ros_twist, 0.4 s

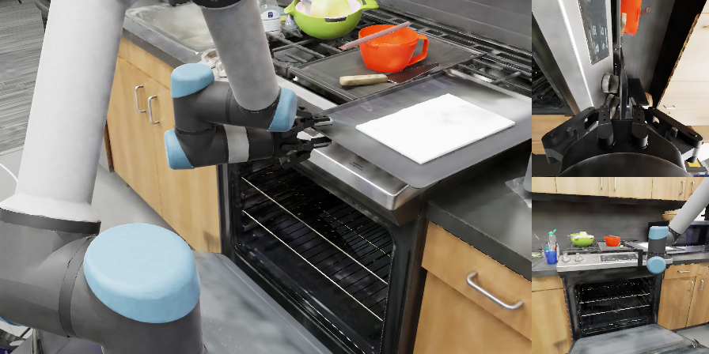R 601 16 104, 64 -77 1, 0 1 100, 35. Camera -404 -338 649, 77 36 -52, 43 -90 0

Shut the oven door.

twist: {linear: {x: -0.033, y: 0.042, z: 0.003}, angular: {x: 0.00, y: 0.00, z: 0.00}}
gripper: {position: 0.035}
